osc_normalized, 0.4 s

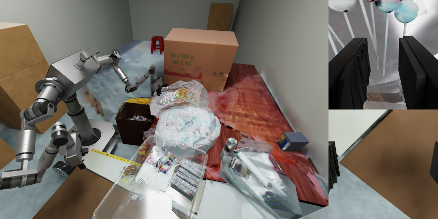R 259 -484 207, -5 5 -100, 62 -78 -7, 72. L 458 438 99, 19 2 -98, -32 -94 -8, 22. Camera 814 -802 968, -18 74 -65, 97 24 1

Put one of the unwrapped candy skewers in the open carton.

[0.000, 0.000, 0.000, 0.000, 0.000, 0.000, -0.99, -0.013, 0.040, -0.105, 0.000, 0.000, 0.000, 0.39]
